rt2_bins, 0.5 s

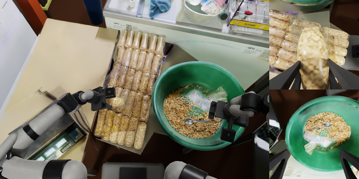R 296 -373 396, -2 -8 -100, 28 96 -8, 90. L 403 104 262, 6 -59 -81, -100 -10 0, 40. Camera 58 -38 1216, 40 2 -92, 3 -100 -2

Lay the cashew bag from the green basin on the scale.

0 128 128 128 128 128 128 2 120 173 113 125 128 139 205
